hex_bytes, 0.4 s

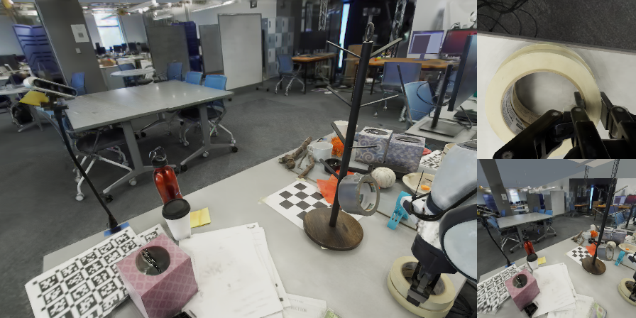R 341 497 299, -1 100 1, -73 0 -69, 19. Camera 539, -3 46 89, 100 6 0

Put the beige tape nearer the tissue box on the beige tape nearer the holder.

7F77F97F880E8138008B0
